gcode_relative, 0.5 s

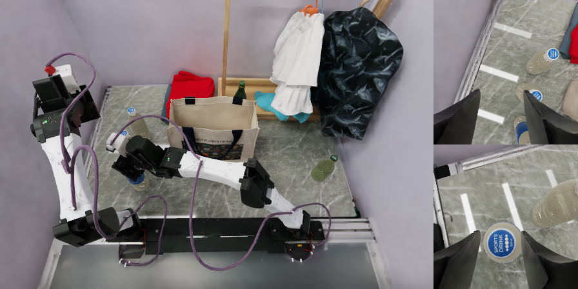R 192 313 188, 26 84 -48, 96 -29 1, 55. L 303 419 352, 77 28 -58, 34 -94 0, 56. Camera -176 10 961, 51 -1 -86, -1 -100 1

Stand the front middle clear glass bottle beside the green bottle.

T1 G91 G1 X55.6 Y-72.1 Z61.3 A-1.1 B-0.9 C8.0 S54.9
T2 G91 G1 X0.0 Y0.0 Z0.0 A0.0 B0.0 C0.0 S56.0
